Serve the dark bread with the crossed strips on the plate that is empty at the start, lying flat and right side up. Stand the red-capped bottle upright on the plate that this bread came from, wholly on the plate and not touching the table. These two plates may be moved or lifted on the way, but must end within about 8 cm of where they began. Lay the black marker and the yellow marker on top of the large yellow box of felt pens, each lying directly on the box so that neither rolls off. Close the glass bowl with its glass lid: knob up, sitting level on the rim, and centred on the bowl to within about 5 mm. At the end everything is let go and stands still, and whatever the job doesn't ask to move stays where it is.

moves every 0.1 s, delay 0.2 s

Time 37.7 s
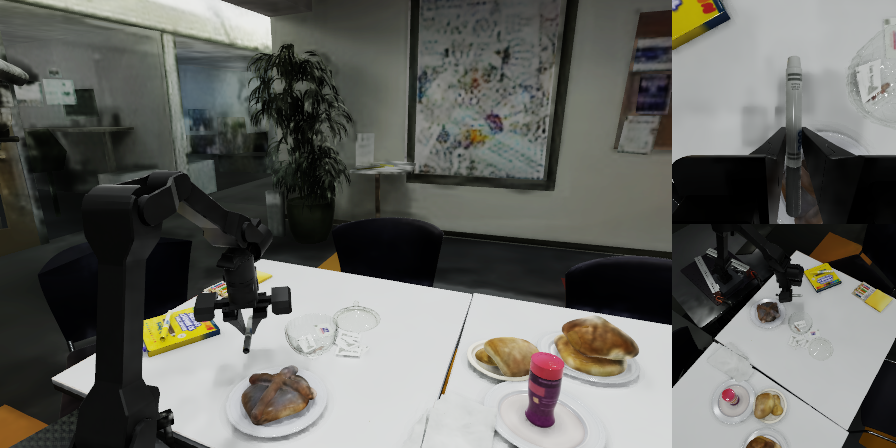C516 R446611442497597525599500514011

R445492544501495500490
R445492544501496501490
R444493544
R445494544501498500490
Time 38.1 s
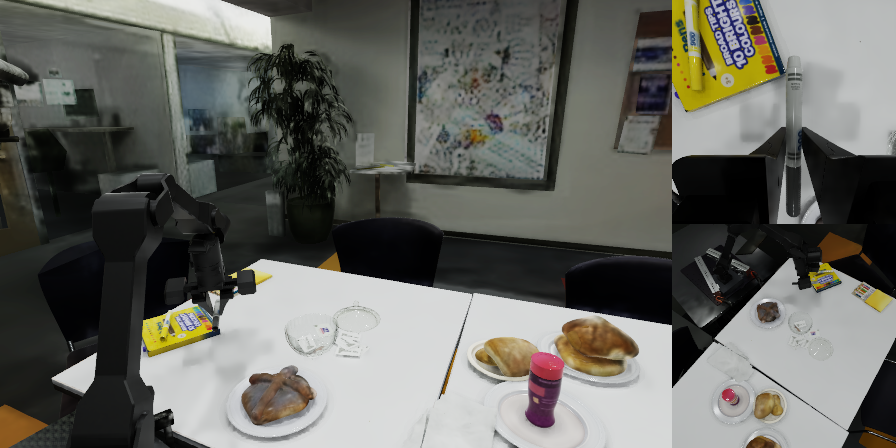C516 R424609460494596526598500522011

R453505540
R461517534
R475522523
R484519514
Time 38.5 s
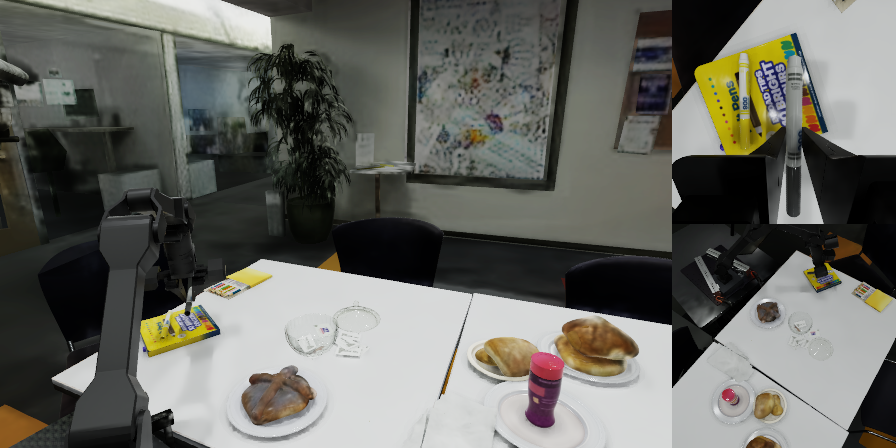C516 R406613477494596526597499524011

R493509506
R498502503
R499498501
R499498501
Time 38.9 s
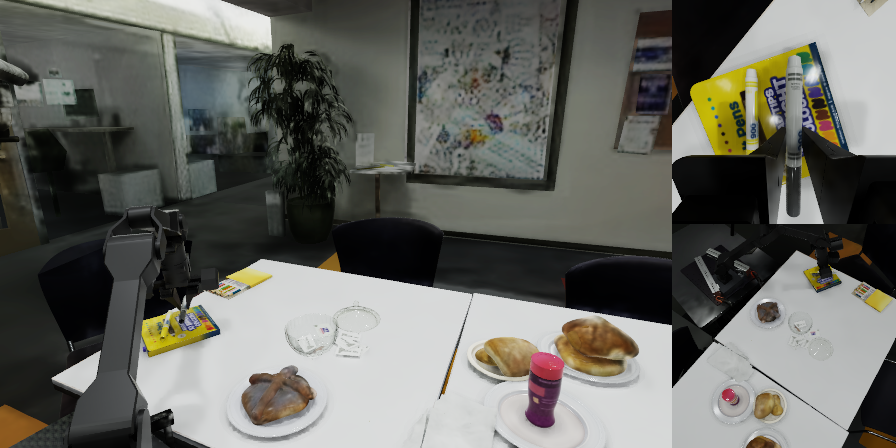C516 R402618481494596526597499524011

hold
hold
R500508500501500501490
R500518500
R500521500
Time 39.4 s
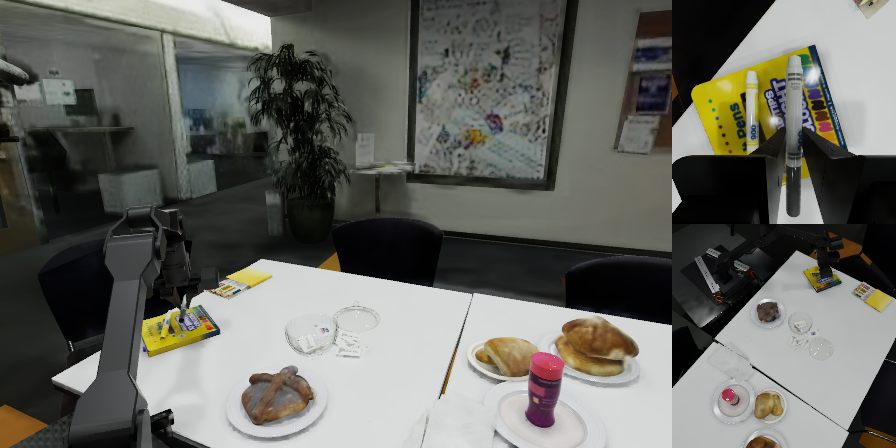C516 R402619481494596526597499524011

R499518500
R499512500
R499509500
R499504500500500500515
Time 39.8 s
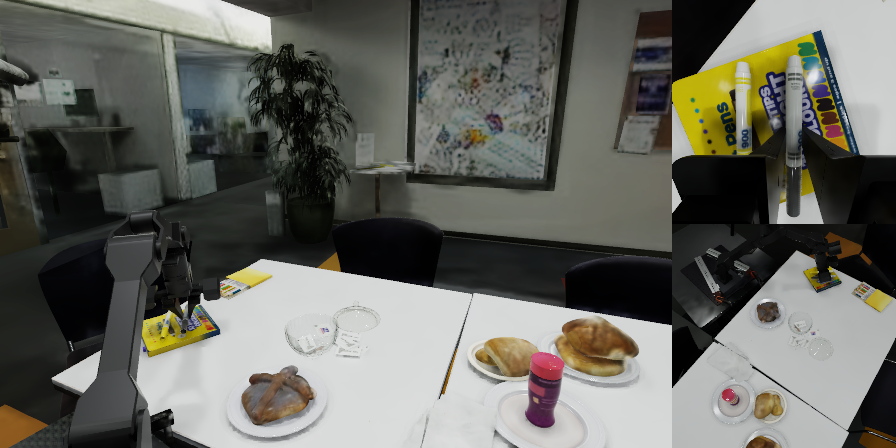C516 R402626481494596527597499524011

R499502499500500500515
R499501499499500500514
hold
hold
